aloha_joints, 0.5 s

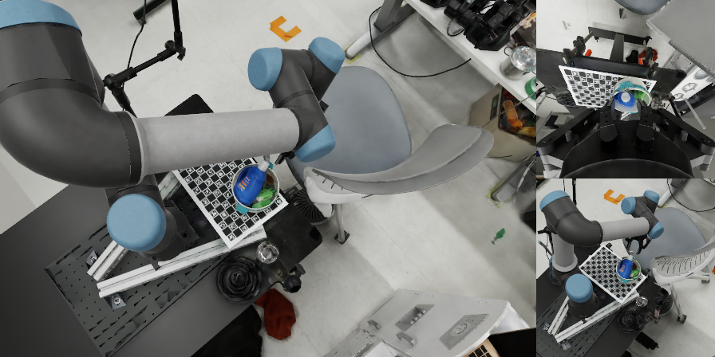R joints -196 -83 115 -89 -106 -23, 349 -32 302, -56 -11 -82, 20 -98 0, 44. Camera 157 -263 1160, 16 21 -97, 79 -61 0
[-3.427, -1.456, 2.000, -1.561, -1.843, -0.409, 0.52]

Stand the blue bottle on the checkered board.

[-3.441, -1.463, 2.071, -1.628, -1.852, -0.426, 0.52]
